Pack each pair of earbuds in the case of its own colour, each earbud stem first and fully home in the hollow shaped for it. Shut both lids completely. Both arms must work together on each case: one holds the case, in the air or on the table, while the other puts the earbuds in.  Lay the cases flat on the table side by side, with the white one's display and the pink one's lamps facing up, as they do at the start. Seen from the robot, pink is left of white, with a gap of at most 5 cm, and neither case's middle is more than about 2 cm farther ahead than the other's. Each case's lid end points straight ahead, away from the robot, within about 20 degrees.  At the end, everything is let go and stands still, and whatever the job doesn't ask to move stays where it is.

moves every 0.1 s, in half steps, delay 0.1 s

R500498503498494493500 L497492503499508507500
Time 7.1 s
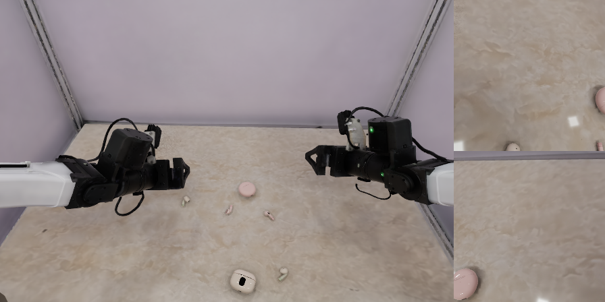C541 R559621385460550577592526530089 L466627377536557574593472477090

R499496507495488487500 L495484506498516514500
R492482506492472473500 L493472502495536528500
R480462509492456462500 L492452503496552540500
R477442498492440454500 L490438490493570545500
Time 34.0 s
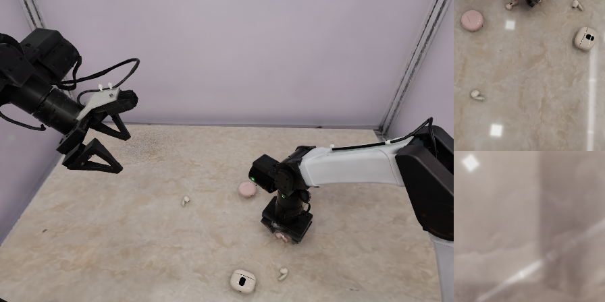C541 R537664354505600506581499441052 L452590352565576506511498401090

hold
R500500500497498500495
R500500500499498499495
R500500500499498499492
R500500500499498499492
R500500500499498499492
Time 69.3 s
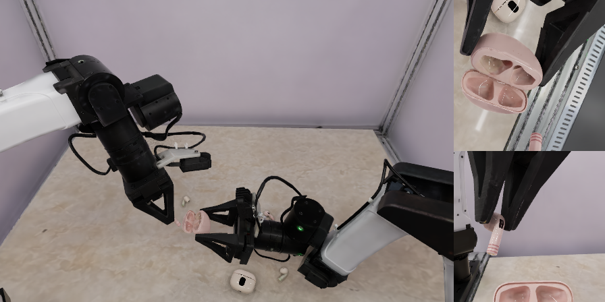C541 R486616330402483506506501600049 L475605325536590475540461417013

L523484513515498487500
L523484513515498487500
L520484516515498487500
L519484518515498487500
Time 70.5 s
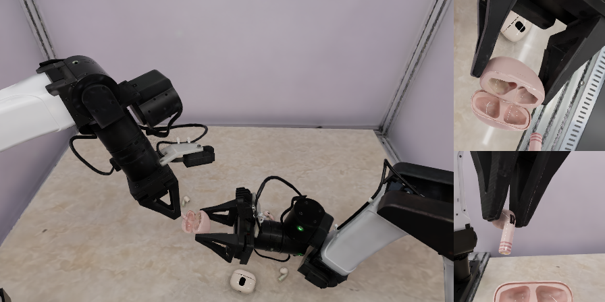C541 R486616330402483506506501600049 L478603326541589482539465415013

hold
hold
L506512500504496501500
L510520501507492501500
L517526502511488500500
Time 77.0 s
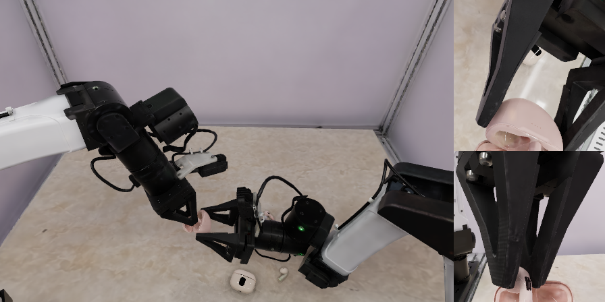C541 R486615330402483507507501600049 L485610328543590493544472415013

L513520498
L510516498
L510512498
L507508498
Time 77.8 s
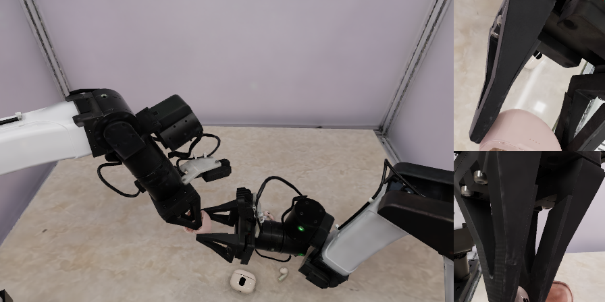C541 R487616330402484507507501600049 L486613328542590492545472415013

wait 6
L499500501
hold
L499500501501500501514
L500500500501500501508
L497502500500500503505
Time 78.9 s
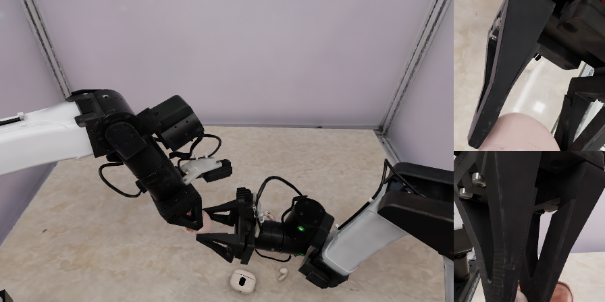C541 R487616330402484507507501600049 L487613328543590493545472415020

L493504499
L491504497
L491504497
L493504499
L482480499499500501500
L472458501500500497500
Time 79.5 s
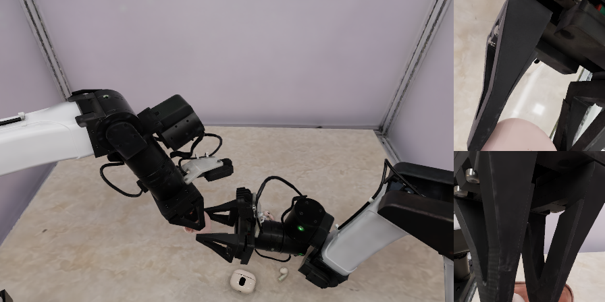C541 R486616330402484507507501600049 L487613328543590492545471415022

L465450500500500497500
L460446498501502499500
L460448493
L461448488501504499500
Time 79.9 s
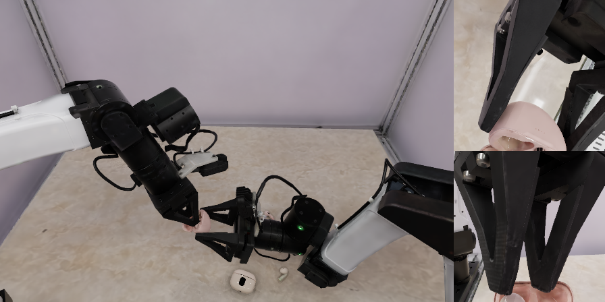C541 R486615330402483506506501600049 L484610329541591492546472416022

R500504500 L470454491
R500506500 L476460496503502494500
R501506501 L482466499504500493500
R500506500 L484470502504500493500
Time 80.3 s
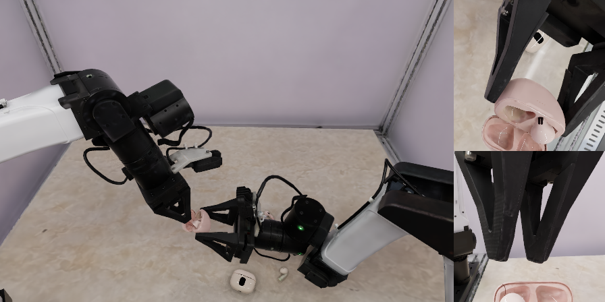C541 R486615330402483506506501600049 L481607329539592491547472416022

R500504500 L489470500505500491500
R500506500 L490470499505500491500
R500506500 L490470499505500491500
R500504500 L490470499505500491500
R500504500 L490470499507500490500
R500504500 L493472499505502491500
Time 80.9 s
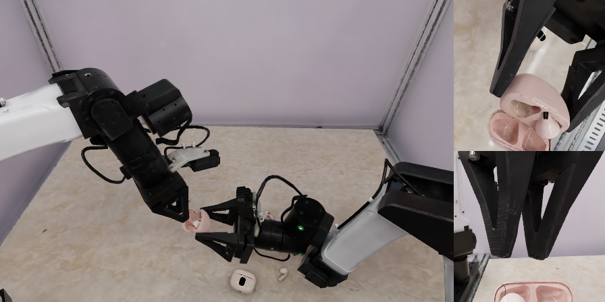C541 R486615330402483506506501600049 L480606329539592491547472416022

R500504500 L496480499504502493500
R500504500 L500494500
R500504500 L503504500
R500504500 L504506498
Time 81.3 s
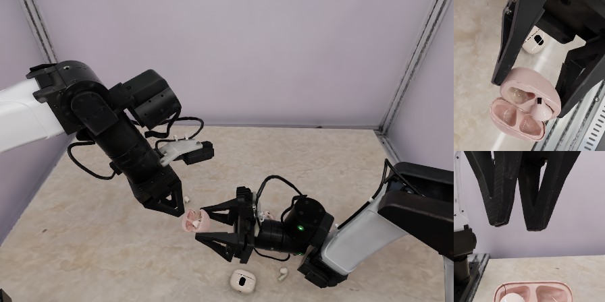C541 R486615330402483506506501600049 L479603329542590494546473415022

R500504500 L504506498
R500504500 L503506500
R500504500 L503506500
R500504500 L503506500
R500504500 L504506501
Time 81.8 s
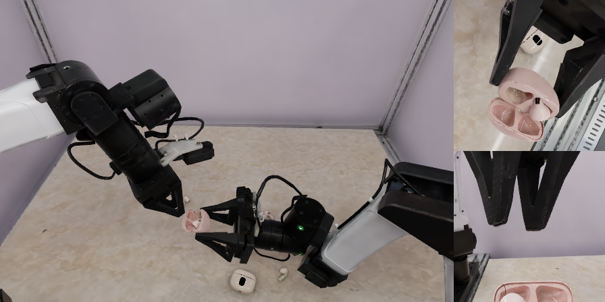C541 R486615330402483506506501600049 L479603329543590493545472415022

R500504500 L501506501
R500504500 L503506503
R500504500 L503506503
R500504500 L501506501
R500504500 L501506501
L501504501
L501504501
L500504500
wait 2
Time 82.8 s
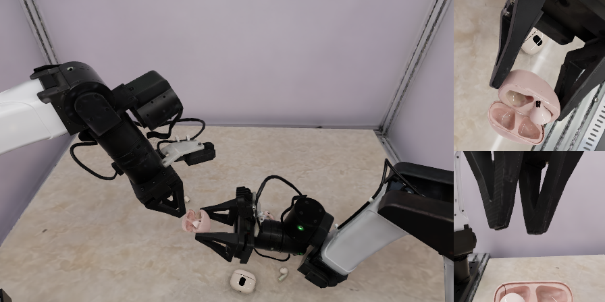C541 R486615330402483506506501600049 L479603329542590493545472415022

hold
L502510504506506500495
L503518511513510501495
L512520508523530496492
L520516505535548492492
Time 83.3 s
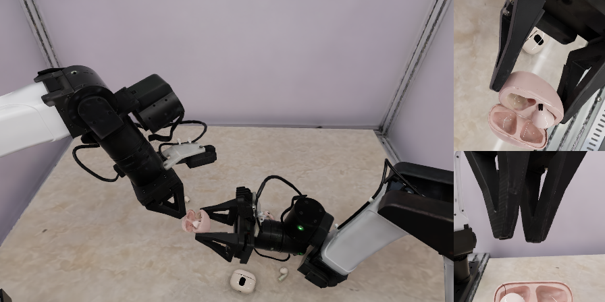C541 R486615330402483506506501600049 L480606329542590492543473414017

L524512509546562489493
L526508513555570486495
L522500515553566484495
L519492518550560484495
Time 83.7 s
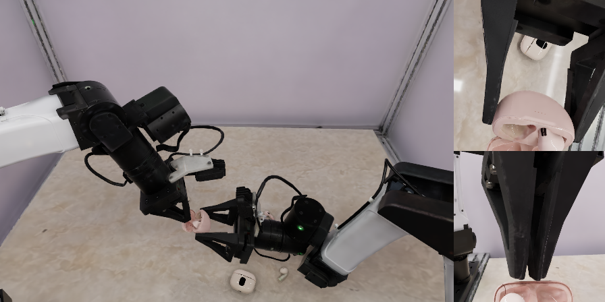C541 R486616330402483506506501600049 L483611330543590495514487402002

L517486514539544485500
L516486512528528488500
R500496500 L513488507518516490500
L513490504513508493500
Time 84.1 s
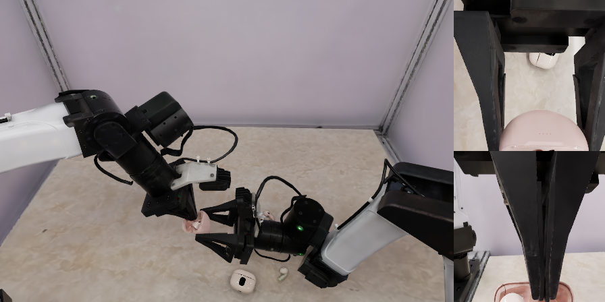C541 R486616330402484507506501600049 L485612332547588497496499400000

L510490501508504494500
L506488500507502496500
L503490497507502496500
L501490496506502497500
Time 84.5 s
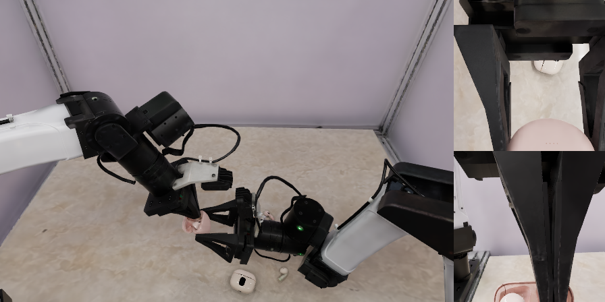C541 R486616330402484507506501600049 L486612333549587498495501400000

L501490496
L501486496506502497500
L500486497506500497500
L500486500
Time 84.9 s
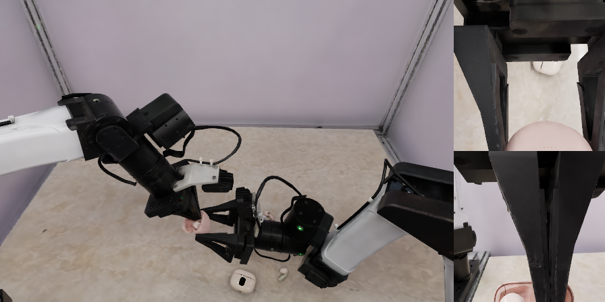C541 R486616330402484506506501600049 L487613332549587498494501400000

L497488503
L497492503
hold
hold
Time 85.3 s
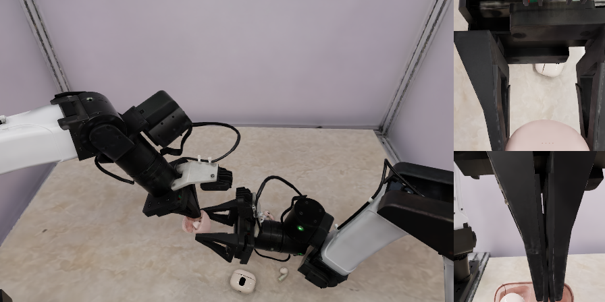C541 R486615330402483506506501600049 L486611332550587500494503400000

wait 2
L500502494
L500502492
L498502487
L497502486
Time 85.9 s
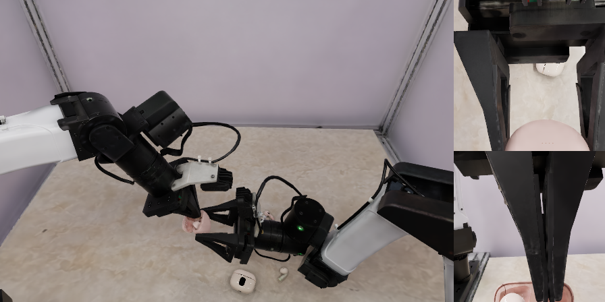C541 R486615330402483506506501600049 L486611331550587500494504400000

L497502489
L498502493
L498502496
hold
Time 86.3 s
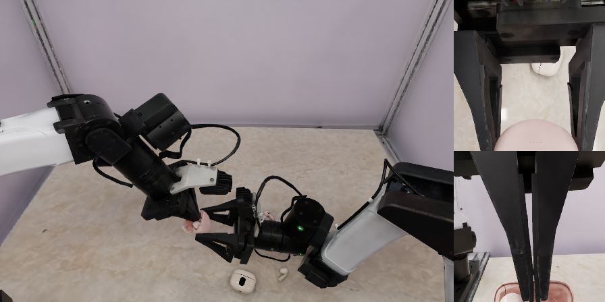C541 R486616330402483506506501600049 L486611330550587500493504400000

hold
hold
L490486502497500500500
L480470506497500497500
L472460509499500501500
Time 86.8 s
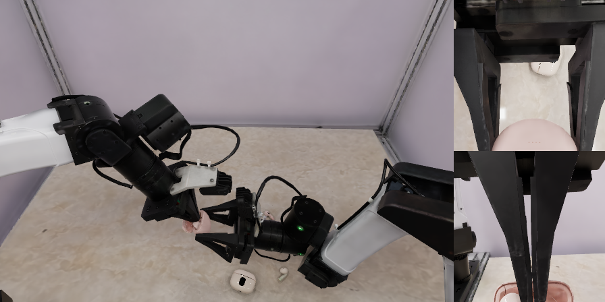C541 R486616330402483506506501600049 L486612330549587500494503400000

L468448511501498501500
L477446495500502511500
L484456479499504521500
L485468478499504527500
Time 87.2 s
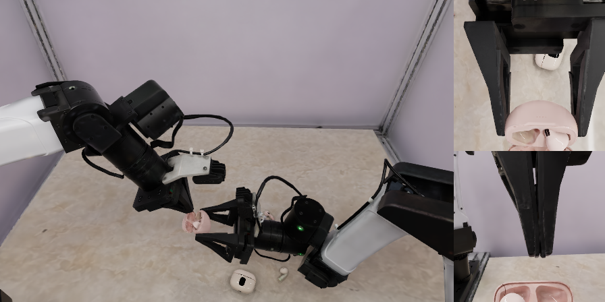C541 R486616330402483506506501600049 L483604331549587502496505400000

L485490481497502530500
L481516488494500530500
L481520496494498524500
L487516499495498514500
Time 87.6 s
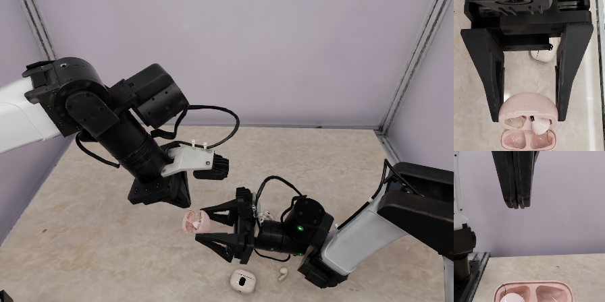C541 R486616330402483506506501600049 L482600328541591502494505400000

L492512500496498510500
L496510502496498507500
L497510503496500507500
L499508501496500507500
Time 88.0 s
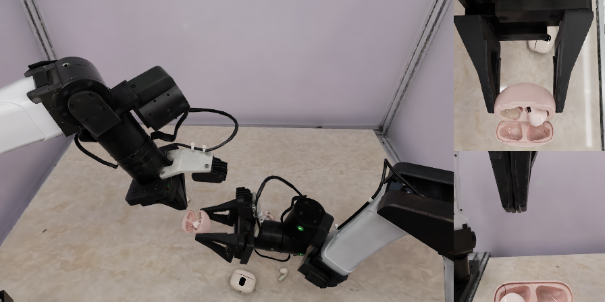C541 R486616330402483506506501600049 L481600328540592502494505400000

L500506503
hold
hold
hold
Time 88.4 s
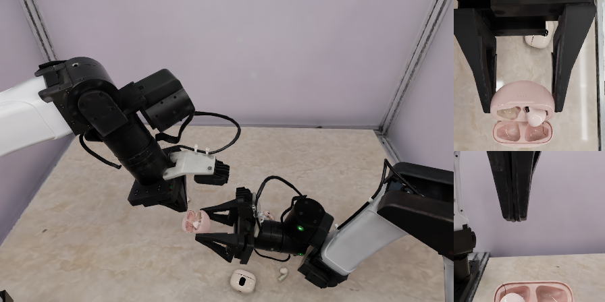C541 R486616330402483506506501600049 L481602328536593500494503400000

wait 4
R504500490499500499490 L515476525510498487500
R506502479496500496490 L526452549518496475500
R520486429497490497490 L559478566519484474500
R536472386497482497490 L586514575518472475500
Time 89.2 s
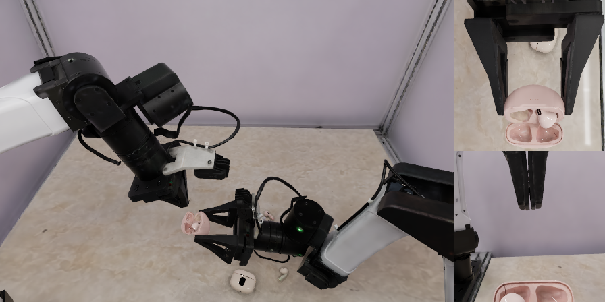C541 R486616327401484504504502600049 L483598332542591505496507400000

R556454355500476500490 L611554580515462478500
R565440349503474506490 L623582588509452478500
R559460388503480503490 L627596590509446473540
R547486424500488497490 L629594594510440466540
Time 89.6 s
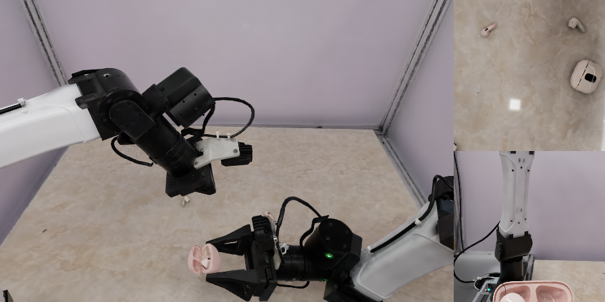C541 R494607303403481489488500599049 L498608343546587517515512402010

R527508465498496493490 L626588594513436457539
R516518483497498492490 L626584594513432449511
R510518490498500493490 L610598587510428446507
R508516491498500493490 L594612581507424446500
